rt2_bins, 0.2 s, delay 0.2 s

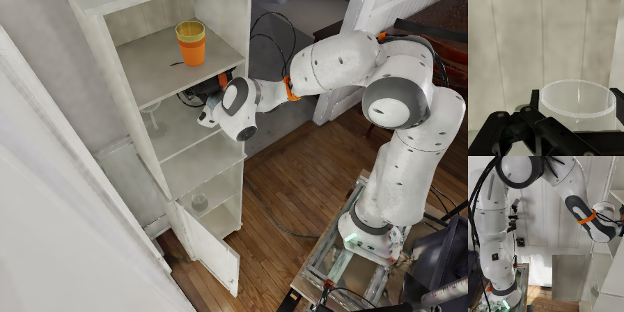R 731 41 726, 94 -32 -7, -32 -95 -1, 73. Camera 99 598 1385, 37 -46 -81, -78 -63 0

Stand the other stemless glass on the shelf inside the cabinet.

0 128 128 128 128 128 128 160
